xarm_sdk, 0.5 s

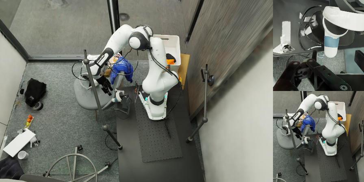R 363 -95 221, -44 51 -74, 13 85 50, 66. Camera 224 604 1586, -4 -45 -89, -100 10 0
arm.set_servo_cartesian([362.7, -95.0, 221.3, 145.7, -26.5, -171.9])
arm.set_gripper_position(670)

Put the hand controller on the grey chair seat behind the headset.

arm.set_servo_cartesian([349.8, -62.4, 179.2, 144.8, -25.8, -172.2])
arm.set_gripper_position(665)
